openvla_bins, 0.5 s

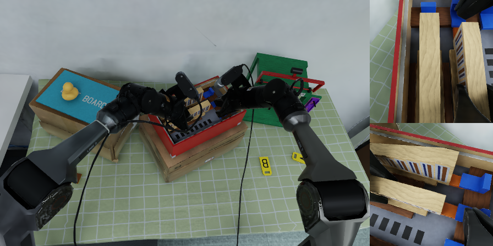R 104 -66 777, -54 1 84, 68 -58 44, 0. L 6 -24 747, 48 15 86, 49 77 -41, 20. Camera 849, 9 -51 -86

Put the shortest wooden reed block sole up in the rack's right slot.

128 128 128 128 128 128 0 128 128 128 128 128 126 14
